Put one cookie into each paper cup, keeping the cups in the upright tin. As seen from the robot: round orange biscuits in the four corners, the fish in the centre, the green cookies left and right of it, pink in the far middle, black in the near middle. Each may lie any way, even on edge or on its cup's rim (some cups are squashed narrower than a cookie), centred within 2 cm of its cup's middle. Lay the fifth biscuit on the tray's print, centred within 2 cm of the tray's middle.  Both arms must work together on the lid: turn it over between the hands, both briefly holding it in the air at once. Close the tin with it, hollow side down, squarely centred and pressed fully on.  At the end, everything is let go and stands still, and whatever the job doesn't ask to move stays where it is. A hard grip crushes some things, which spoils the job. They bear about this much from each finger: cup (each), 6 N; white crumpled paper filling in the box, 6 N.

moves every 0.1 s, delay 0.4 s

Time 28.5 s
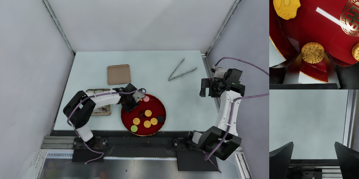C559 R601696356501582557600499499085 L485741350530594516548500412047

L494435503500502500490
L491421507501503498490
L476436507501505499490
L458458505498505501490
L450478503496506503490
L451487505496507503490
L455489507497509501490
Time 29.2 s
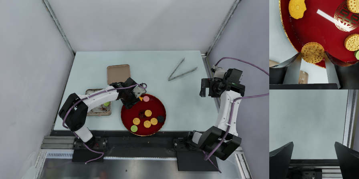C559 R601696356501582557600499499085 L483721353533592520547502412047

L457490508498510499490
L456490509499510498490
L457491509500511498490
L459491508500511498490
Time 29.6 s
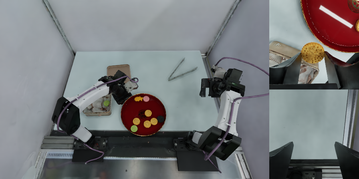C559 R601696356501582557600499499085 L468719357529594516546501411047

L459492507500512498490
L459491508500512498490
L460490509500511497490
L461490512500511497490
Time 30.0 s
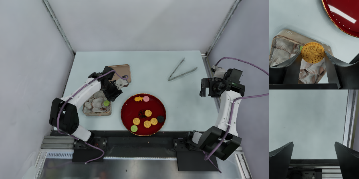C559 R601696356501582557600499499085 L455718361529594515543501410047

L461492513499511497490
L462495511498511497490
L462497510498510497490
L462497509499510496490
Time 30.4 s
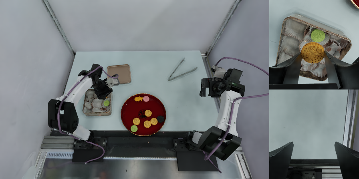C559 R601696356501582557600499499085 L441717365529594515539502408047

L463498510499509496490
L470509508499509496490
L480517505499508496490
L489522502499507496490
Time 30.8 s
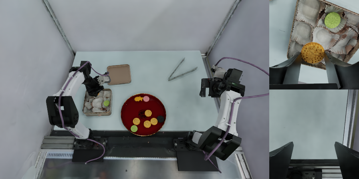C559 R601696356501582557600499499085 L427717370529595513535502406047

L493522503500506496490
L495517502500504496490
L498515501500503496490
L501513500500502495490
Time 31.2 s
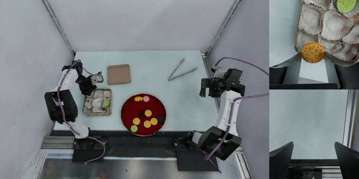C559 R601696356501582557600499499085 L417722372530595510530501405047

L502513499499502495490
L503513498499501495490
L502512498499501496490
L503511497499501496490
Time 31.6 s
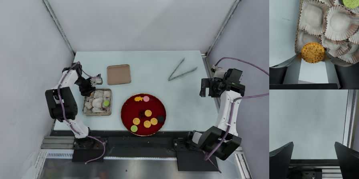C559 R601696356501582557600499499085 L416726373530595510528502404047

L502510498499501496490
L502509498499501496490
L502507498499501496490
L503504497499501496490
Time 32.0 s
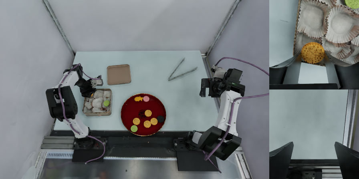C559 R601696356501582557600499499085 L416730373530595510528502404047

L503502497498501495490
L503502496498501495490
L503502496498500495490
L502501496498500496490
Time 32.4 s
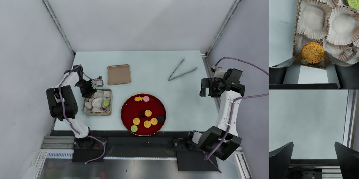C559 R601696356501582557600499499085 L416732374530595511527502404047

L502500497498500497490
L502499498
L502499498
L500498500
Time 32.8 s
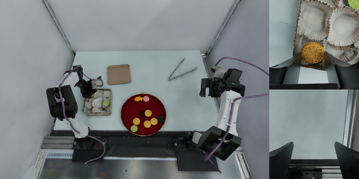C559 R601696356501582557600499499085 L416732374532594511527502404047

L499497501
L499497502
L499497503
L499498503
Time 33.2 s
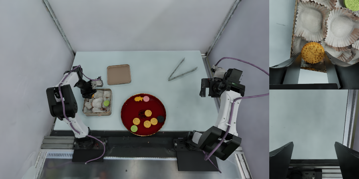C559 R601696356501582557600499499085 L416733373534594509527499404047

L499498502
hold
hold
L500499500501500501514
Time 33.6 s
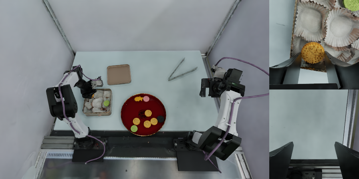C559 R601696356501582557600499499085 L416732373534594509527499404047

L500498498501500501510
L504476496501500501508
L508454494
L520451486501498501500
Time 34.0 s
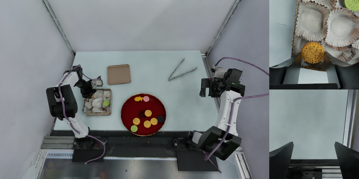C559 R601696356501582557600499499085 L416732373534594509527499404047

L529458478501496501500
L539476466498496500500
L541494461495494500500
L539505461494492500500
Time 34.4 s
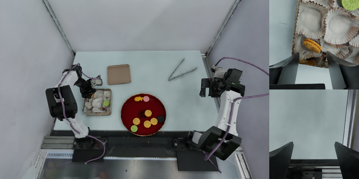C559 R601696356501582557600499499085 L418722374534593513527503404056

L538509463495490501500
L524507477498491502500
L523505481500490502500
L524506482501489502500
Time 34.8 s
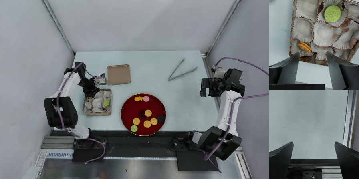C559 R601696356501582557600499499085 L430717364535593511528501404056

L531508477501489503500
L524506482501492502500
L523505485502490502500
L524507484502488502500
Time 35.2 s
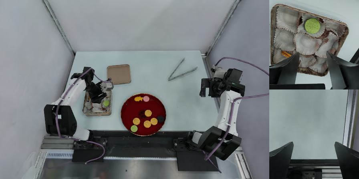C559 R601696356501582557600499499085 L439718356535593510534498406056

L531509478502488503500
L524507483502490502500
L523505486503488502500
L524507487503486502500
